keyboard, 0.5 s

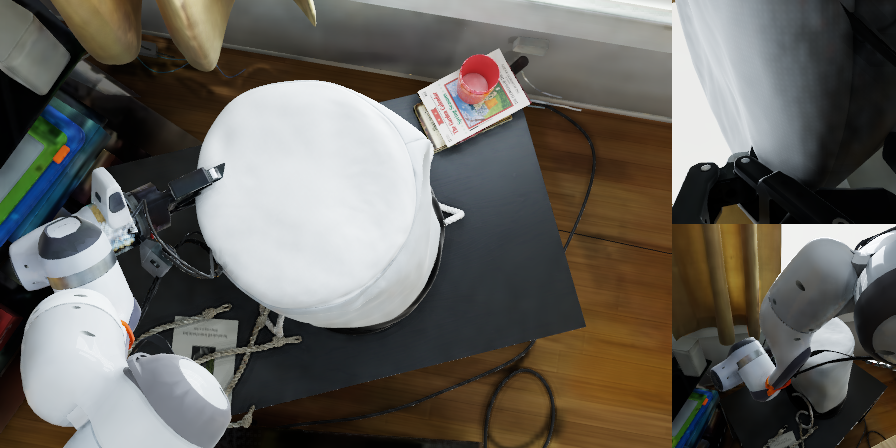R -180 1310 287, 83 30 47, -32 95 -5, 88. Camera 1683, 0 99 16, 100 0 0

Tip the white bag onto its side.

> a44 f4 w3 k3 q8 l5 x1
